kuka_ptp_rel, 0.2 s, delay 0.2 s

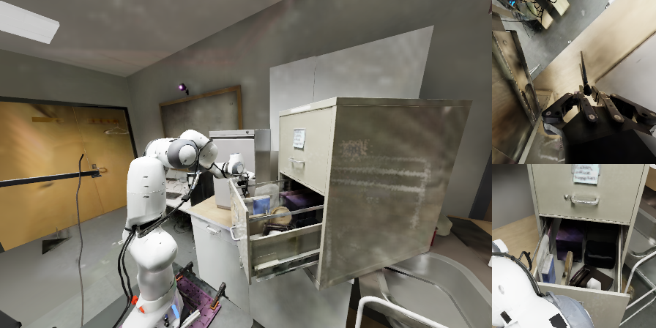R joints -3 9 3 -117 -12 135 49, 618 -23 199, 16 -13 -98, 66 75 1, 21. Camera -182 -539 686, 82 53 -23, 53 -84 -4

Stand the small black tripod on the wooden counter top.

PTP_REL {A1 -0.01, A2 -0.02, A3 0.02, A4 0.01, A5 0.07, A6 -0.06, A7 -0.05}
GRIP(0.0)
